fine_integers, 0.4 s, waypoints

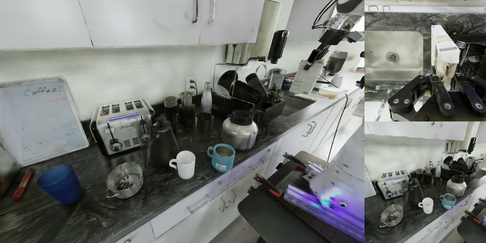R 336 -352 331, 28 1 -96, 1 100 1, 25. Camera 46 627 443, 75 -44 -49, -52 -85 -3
33582,-35229,33081,101,28530,89,2522

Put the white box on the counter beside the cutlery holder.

33507,-36080,19893,99,28654,-373,2501
